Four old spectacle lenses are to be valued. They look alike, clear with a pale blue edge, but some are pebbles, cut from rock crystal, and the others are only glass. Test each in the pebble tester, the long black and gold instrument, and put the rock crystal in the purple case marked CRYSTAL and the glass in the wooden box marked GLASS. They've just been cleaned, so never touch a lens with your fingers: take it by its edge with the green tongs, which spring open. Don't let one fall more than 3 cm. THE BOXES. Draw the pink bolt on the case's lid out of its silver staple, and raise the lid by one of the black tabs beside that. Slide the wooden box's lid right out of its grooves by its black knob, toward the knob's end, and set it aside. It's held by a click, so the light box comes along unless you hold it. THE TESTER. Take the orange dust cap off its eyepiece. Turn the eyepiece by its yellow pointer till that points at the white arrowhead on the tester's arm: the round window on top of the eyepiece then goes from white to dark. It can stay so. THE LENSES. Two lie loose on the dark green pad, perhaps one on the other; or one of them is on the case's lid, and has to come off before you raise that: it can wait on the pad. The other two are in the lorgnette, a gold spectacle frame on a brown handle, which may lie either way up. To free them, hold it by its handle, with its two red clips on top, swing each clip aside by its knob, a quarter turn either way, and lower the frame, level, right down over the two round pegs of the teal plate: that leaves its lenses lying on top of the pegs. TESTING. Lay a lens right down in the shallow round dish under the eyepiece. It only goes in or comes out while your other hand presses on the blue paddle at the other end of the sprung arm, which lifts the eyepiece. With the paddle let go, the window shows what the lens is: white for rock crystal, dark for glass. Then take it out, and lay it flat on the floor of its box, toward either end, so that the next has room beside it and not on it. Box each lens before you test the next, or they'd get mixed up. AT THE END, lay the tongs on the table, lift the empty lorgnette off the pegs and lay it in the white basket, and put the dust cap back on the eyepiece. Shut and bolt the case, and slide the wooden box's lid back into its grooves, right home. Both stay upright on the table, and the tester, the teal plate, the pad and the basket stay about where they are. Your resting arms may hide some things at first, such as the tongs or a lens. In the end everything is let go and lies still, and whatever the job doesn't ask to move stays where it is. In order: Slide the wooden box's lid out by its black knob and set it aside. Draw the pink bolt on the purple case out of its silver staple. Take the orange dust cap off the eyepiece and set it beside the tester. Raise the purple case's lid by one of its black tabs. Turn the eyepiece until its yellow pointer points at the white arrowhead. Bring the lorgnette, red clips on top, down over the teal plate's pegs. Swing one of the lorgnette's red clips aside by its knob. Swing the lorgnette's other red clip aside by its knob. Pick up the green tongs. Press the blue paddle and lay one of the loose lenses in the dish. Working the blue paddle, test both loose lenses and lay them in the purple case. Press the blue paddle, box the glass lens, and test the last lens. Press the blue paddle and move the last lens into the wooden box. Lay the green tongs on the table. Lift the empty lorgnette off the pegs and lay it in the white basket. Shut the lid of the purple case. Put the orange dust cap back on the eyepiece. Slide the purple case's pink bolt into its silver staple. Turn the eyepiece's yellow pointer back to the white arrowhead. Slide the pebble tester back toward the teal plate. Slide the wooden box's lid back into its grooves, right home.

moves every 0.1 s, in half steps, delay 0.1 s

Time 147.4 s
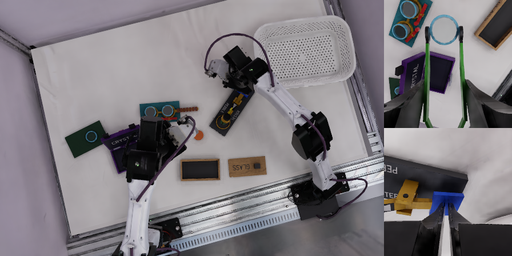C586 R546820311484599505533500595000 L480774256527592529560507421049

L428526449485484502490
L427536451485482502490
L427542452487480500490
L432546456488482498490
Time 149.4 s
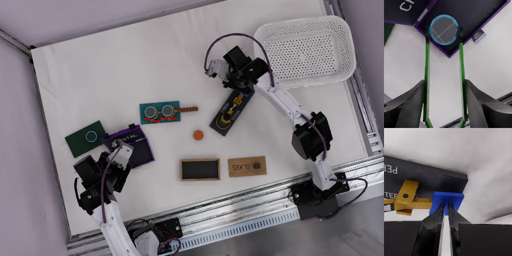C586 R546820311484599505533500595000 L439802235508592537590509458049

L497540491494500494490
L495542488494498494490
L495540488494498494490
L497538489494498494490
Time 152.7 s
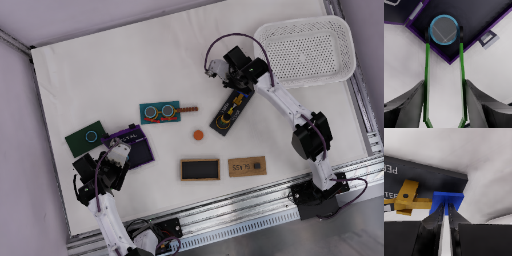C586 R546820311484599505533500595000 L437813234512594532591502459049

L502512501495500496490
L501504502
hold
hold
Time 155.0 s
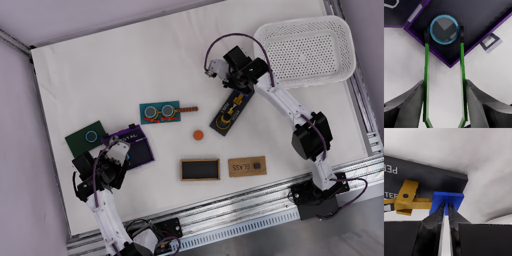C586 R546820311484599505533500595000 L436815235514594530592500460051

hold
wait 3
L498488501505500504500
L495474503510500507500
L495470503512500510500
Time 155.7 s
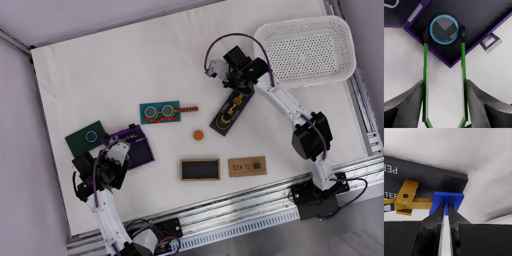C586 R546820311484599505533500595000 L436814235513594531592500460052

L495468503512500510500
L499460498514502510500
L503452490514500510500
L511424476517500512500
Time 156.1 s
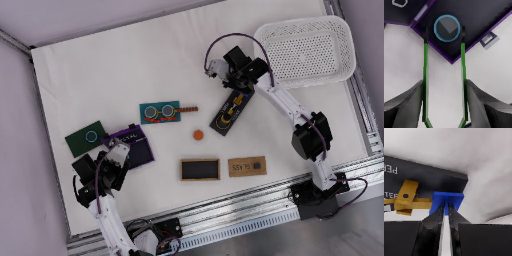C586 R546820311484599505533500595000 L436809235510593536591506460052

L520400462519498512500
L525384451517496512500
L527376446518494510500
L526382443514492509500
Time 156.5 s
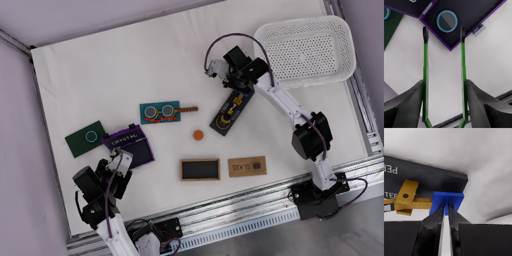C586 R546820311484599505533500595000 L439792230502588547591518462052

L524390442513490506500
L515408452510488503509
L505422464508486502500
L486448483504484499500
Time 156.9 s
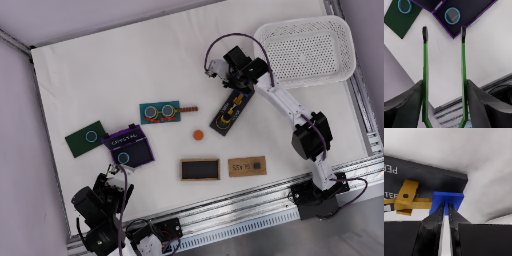C586 R546820311484599505533500595000 L442775223495584554591526468054

L473464500502484499500
L453496523499486496500
L442518541495488494500
L437542556494490494500
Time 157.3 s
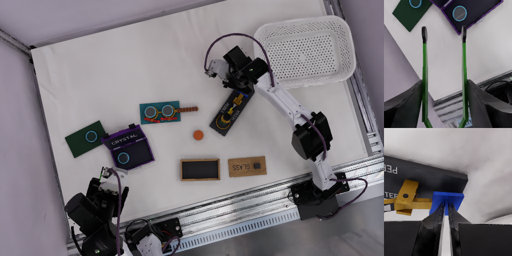C586 R546820311484599505533500595000 L438772223494585552594523474054

L433548563495492496500
L435544564498494499500
L436548560498494501500
L436556558498496501500
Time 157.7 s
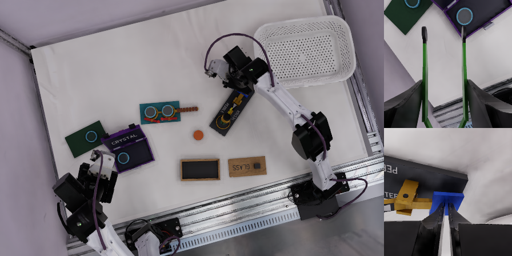C586 R546820311484599505533500595000 L431781232499589546596514474054

L435558555496496501500
L436562553496496501500
L437564554496496501500
L437560554498496501500
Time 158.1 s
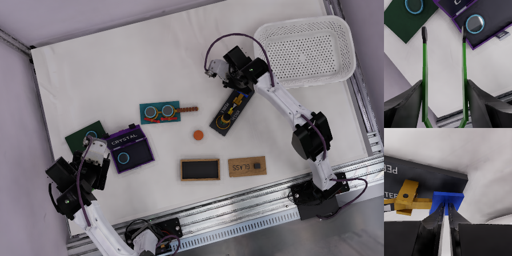C586 R546820311484599505533500595000 L425790238503591542596509474054

L437560554498496501500
L437556556499498504500
L439550555499498504500
L450532541500498506500
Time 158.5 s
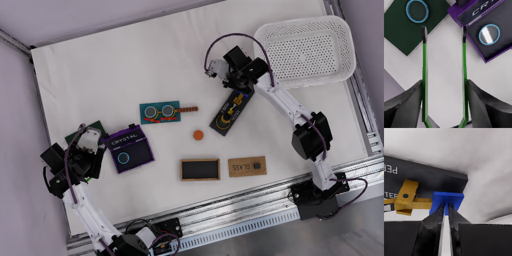C586 R546820311484599505533500595000 L418802246508593536596502474054

L456526535502498507500
L457522531502498507500
L457524531502498507500
L457528533502498507500
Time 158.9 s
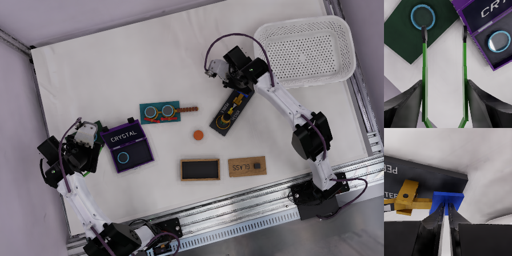C586 R546820311484599505533500595000 L415806249509593535597500474054

L465524527502498507500
L471512518502498507500
L472508517502498507500
L472508517502498507500
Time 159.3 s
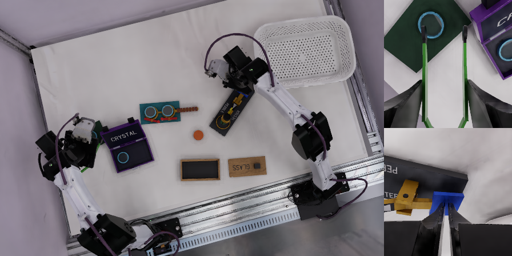C586 R546820311484599505533500595000 L413810252509593535597500474054

L472512517
L474514515499498504500
L475512513
L478506510
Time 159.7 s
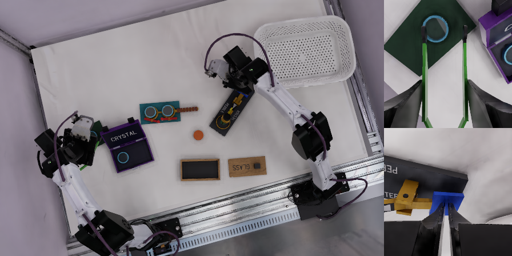C586 R546820311484599505533500595000 L411811253510593534597500474054

L484504505
L484500504500498506500
L484500504500498506500
L485500502500498506500
L484500504500498506500
L485500502500498506500
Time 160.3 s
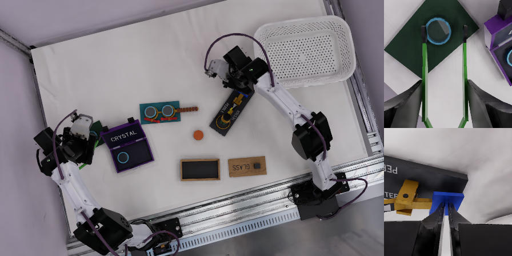C586 R546820311484599505533500595000 L411812254510593534597499474054

L487500502
L492502500
L494502498
hold
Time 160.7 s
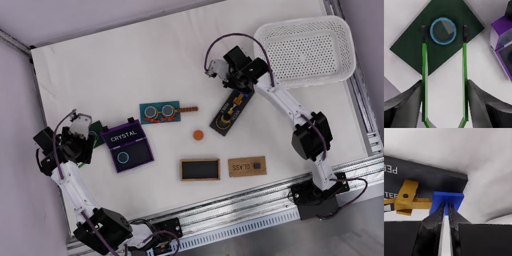C586 R546820311484599505533500595000 L409812254507594534597502474054

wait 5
L499502498
L494504492
L495510494498502499500
L497514495
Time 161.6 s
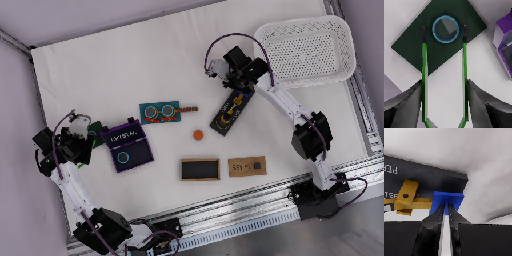C586 R546820311484599505533500595000 L408812254507594534597502475054

L502518501497504497500
L502520501
L502518501497504497500
L502516501
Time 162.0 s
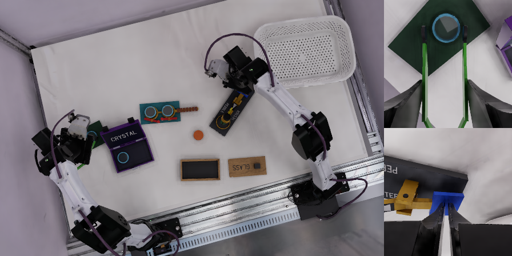C586 R546820311484599505533500595000 L408814253508594533597500476054

L502510501
L501506502
hold
L502504499
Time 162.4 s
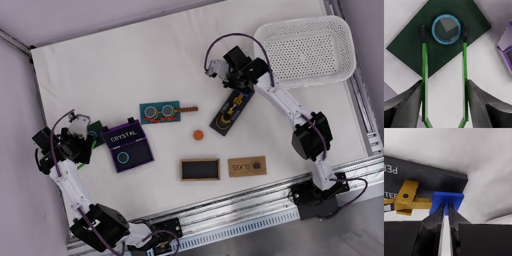C586 R546820311484599505533500595000 L408816253508594532597500476054

L502504499
L502502499
L502502499
L504502499
L504502499
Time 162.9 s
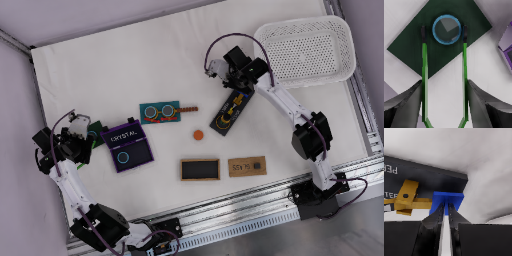C586 R546820311484599505533500595000 L408816254508594532597500475054

L504502499
L504502499
L504502499
L504502499
L504502499
L504502499
L502502499
L504502499
L502502499
L502502499
L502502499
L502502499
L502502499
L502502499
L502502499
L502502499
L502502499498500499490
hold
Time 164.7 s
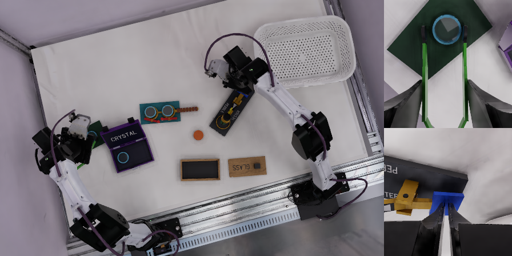C586 R546820311484599505533500595000 L408816254508594532597500474054

hold
L501500498500500500490
L501500498500500500490
L501500498500500500491
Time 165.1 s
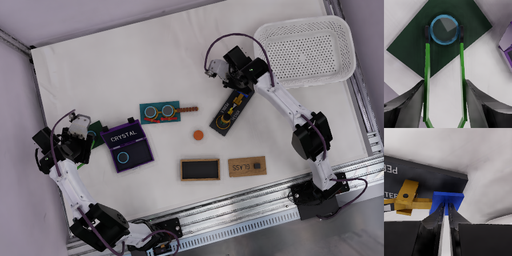C586 R546820311484599505533500595000 L408816254508594532597500474050

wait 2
L500486500501500502490
L498474501505500506490
L498468501506500506490
L495464503508498507490
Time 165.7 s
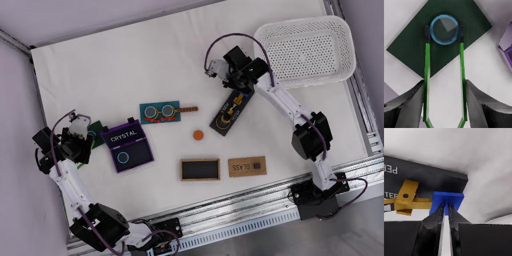C586 R546820311484599505533500595000 L408816253508594532597500474049

L499444489510496509490
L505422478513494512490
L514392460517492513490
L518370447518490516490
L529364440518490516490
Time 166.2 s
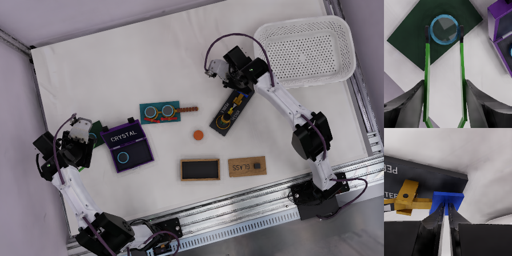C586 R546820311484599505533500595000 L410806249504593536597505476049

L540370439517490513490
L560384441514494510490
L573394445512496508490
L588404452513502506490
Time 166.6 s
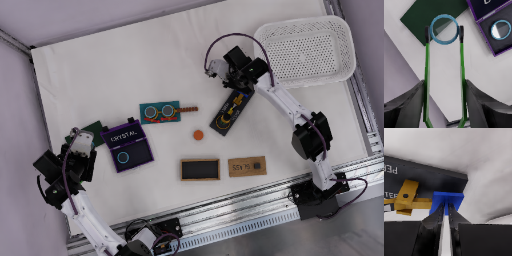C586 R546820311484599505533500595000 L416789241497590543597514479049

L597408456513506506490
L598424467511512504490
L594438472510514503490
L581450481508514502490
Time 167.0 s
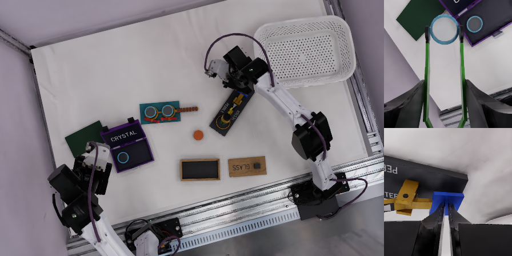C586 R546820311484599505533500595000 L430776235496587549595519474049

L579456487508516500490
L580458491508520502490
L577458494510520503490
L582458498510526503490
